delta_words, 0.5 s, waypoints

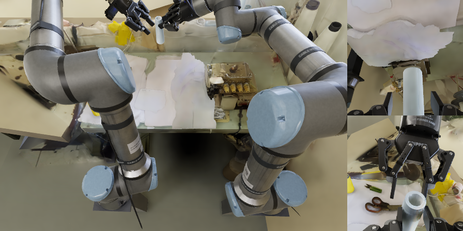R -56 530 724, -79 57 24, 18 -17 97, 31. L -111 563 736, 68 71 -20, 29 0 96, 54. Camera 939, -2 88 48, 100 2 0

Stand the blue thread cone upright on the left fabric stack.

R left 24 up 8 away 4 tipaway 0 close 31 L right 1 cw 1 open 1
